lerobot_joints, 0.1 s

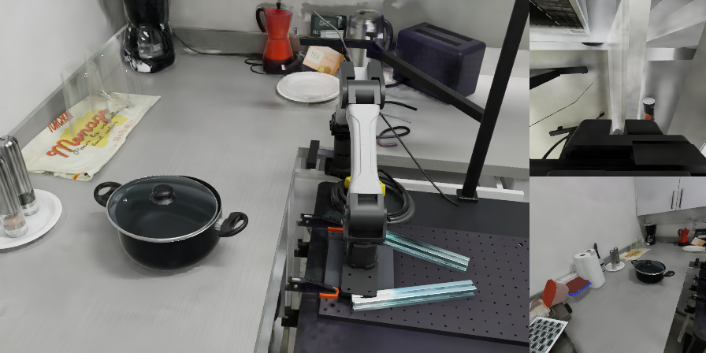R joints -82 143 86 -22 3 -81, 9 -462 -62, -2 -21 -98, -2 -98 21, 0. Camera 57 845 884, 14 -80 -58, -99 -17 0
{"j1.pos": -82.4, "j2.pos": 142.6, "j3.pos": 86.2, "j4.pos": -21.5, "j5.pos": 3.0, "j6.pos": -81.3, "grip.pos": 0}

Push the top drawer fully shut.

{"j1.pos": -82.6, "j2.pos": 143.7, "j3.pos": 82.5, "j4.pos": -7.0, "j5.pos": 2.9, "j6.pos": -83.1, "grip.pos": 0}
